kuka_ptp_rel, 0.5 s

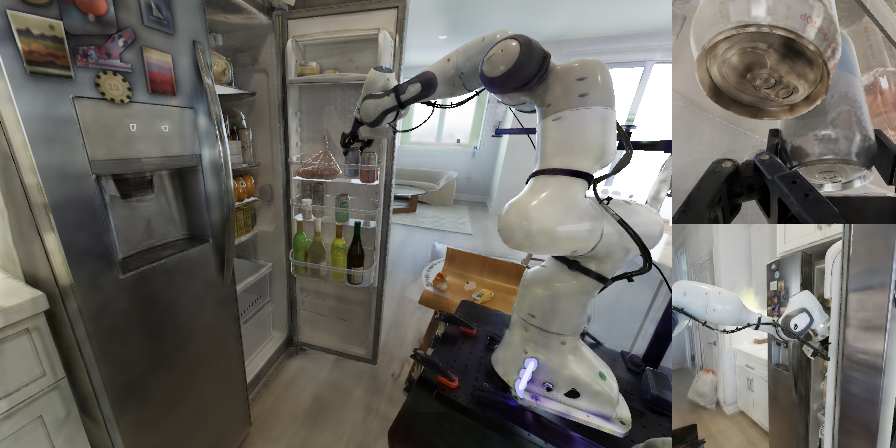R joints -55 20 34 -89 -27 141 17, 708 -359 1192, 50 -33 -80, 50 86 -4, 67. Camera 80 633 1254, 55 -78 -30, -81 -58 2

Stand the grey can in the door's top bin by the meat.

PTP_REL {A1 0.44, A2 0.64, A3 -0.80, A4 -0.03, A5 1.38, A6 0.17, A7 -0.88}
GRIP(26.5)
